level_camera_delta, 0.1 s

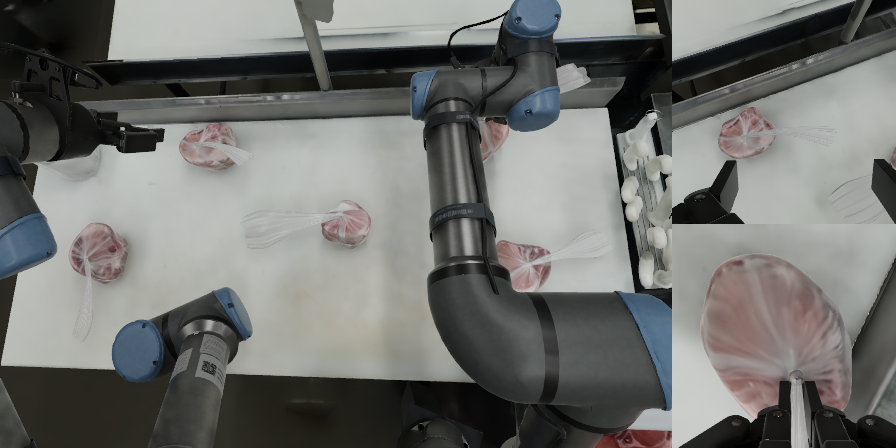R 222 887 446, 0 100 0, -34 0 94, 11. L -401 587 311, 20 87 45, 92 -1 -38, 87. Camera 1004, -13 97 23, 99 13 0

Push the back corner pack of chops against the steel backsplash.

R495504503500500500489
